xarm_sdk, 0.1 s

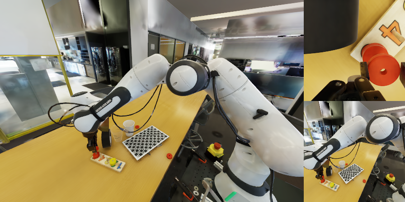R 640 347 85, -1 0 -100, -88 47 1, 36. Camera 108 450 609, 60 -67 -43, -74 -68 3
arm.set_servo_cartesian([640.1, 347.1, 84.5, 179.6, -0.4, -117.8])
arm.set_gripper_position(365)

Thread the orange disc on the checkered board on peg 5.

arm.set_servo_cartesian([643.4, 349.2, 83.7, 179.8, -0.1, -117.8])
arm.set_gripper_position(0)
